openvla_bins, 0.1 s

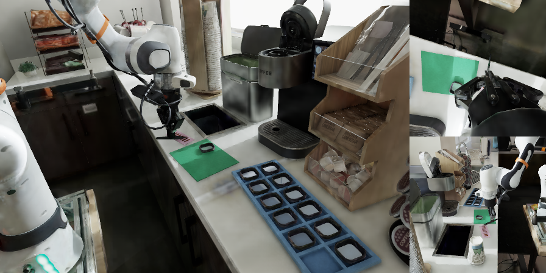R -114 -6 890, 1 90 43, -65 -32 69, 9. Camera 468, -9 -87 -49

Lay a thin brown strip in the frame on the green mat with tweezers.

128 128 128 128 128 128 26
